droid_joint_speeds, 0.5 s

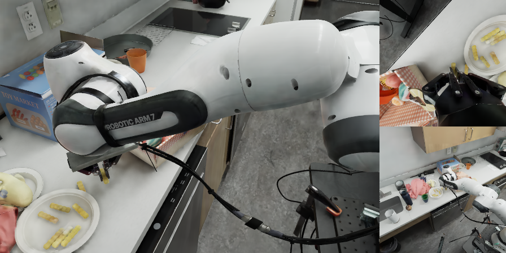R joints 24 53 -35 -69 27 114 40, 758 17 248, 1 -4 -100, 76 65 -2, 12. Camera 446 450 819, 16 -75 -65, -98 -21 0

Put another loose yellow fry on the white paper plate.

[0.06, 0.06, 0.05, 0.12, -0.04, 0.12, -0.17, 1.00]
